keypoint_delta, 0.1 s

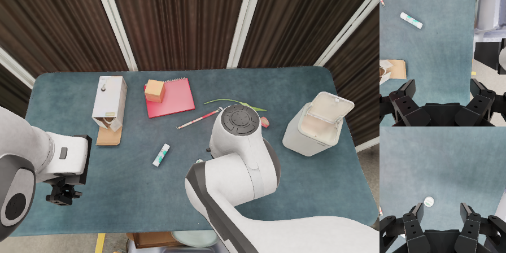R 89 690 176, 0 100 2, 23 2 -97, 58. L -276 548 106, 0 100 1, 3 1 -100, 85. Camera 866, -1 92 40, 100 1 0

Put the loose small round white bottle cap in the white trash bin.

R455579530495501498506498492
